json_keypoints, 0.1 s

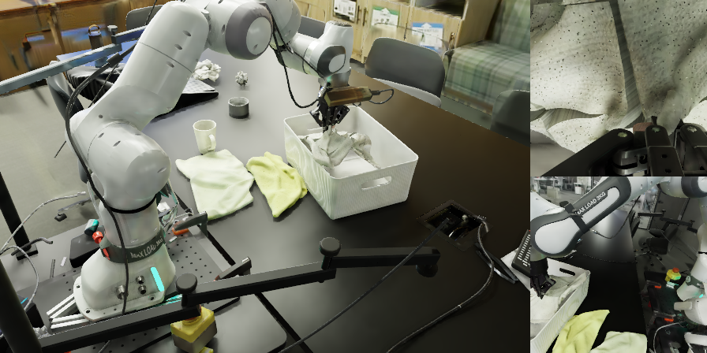R 691 195 178, -1 3 -100, -97 23 1, 8. Camera -144 -734 879, 44 69 -58, 84 -54 0
{"arm": {"points": [691.3, 191.4, 298.0, 704.1, 191.4, 177.8, 677.0, 197.8, 178.2]}}

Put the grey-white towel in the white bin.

{"arm": {"points": [703.3, 180.1, 240.4, 716.0, 178.8, 120.7, 696.4, 183.3, 120.2]}}
